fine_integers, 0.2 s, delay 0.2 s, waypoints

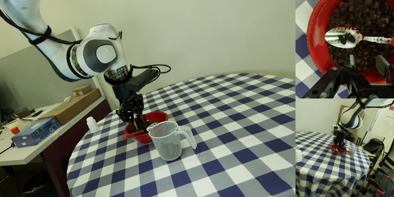R 570 24 55, 0 0 -100, -100 1 0, 41. Camera 119 -386 329, 77 56 -31, 47 -82 -32
57037,2383,5460,22124,-22286,-32,4119

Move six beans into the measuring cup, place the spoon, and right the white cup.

57310,2310,3460,22144,-22272,-43,4161
